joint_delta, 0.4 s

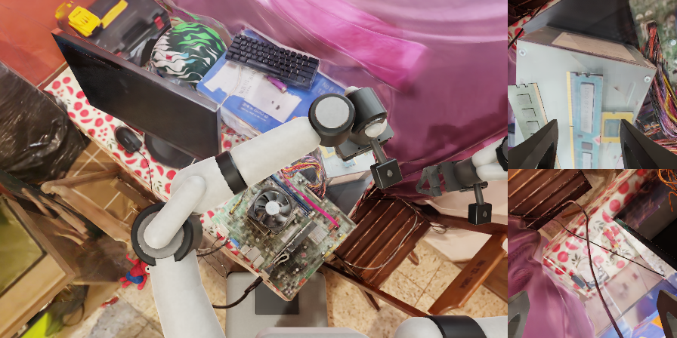R joints -54 77 -38 -101 -87 -89 6, 364 -332 370, -3 23 -97, -19 95 23, 89. L joints -95 21 -57 -92 7 -2 -99, 398 -88 523, 0 0 -100, -41 91 0, 43. Camera 138 97 1198, 30 1 -95, 1 -100 -1

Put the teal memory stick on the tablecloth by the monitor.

L502502498492501502508499
